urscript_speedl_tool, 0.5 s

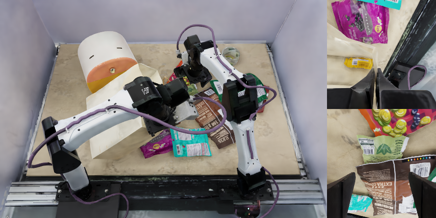R 128 898 606, -13 98 15, 89 5 45, 87. L -30 732 326, 18 98 13, 33 6 -94, 3. Camera 972, 0 87 48, 100 0 0

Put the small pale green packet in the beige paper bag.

speedl(in_tool([0.000, 0.000, 0.000, 0.01, 0.00, -0.01]), a=5) # right
rq_move(0) # right
speedl(in_tool([0.000, 0.000, -0.001, 0.00, 0.00, 0.00]), a=5) # left
rq_move(255) # left
